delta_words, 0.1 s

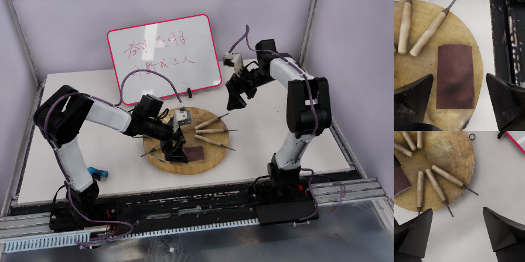R 122 864 1063, -71 64 29, 38 1 92, 84. L -40 961 917, 85 53 8, 12 -4 -99, 84. Camera 1041, 0 69 72, 100 0 0

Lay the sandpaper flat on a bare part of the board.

R right 0 open 1 L left 14 up 49 near 3 tipaway 2 cw 3 tipright 2 open 1
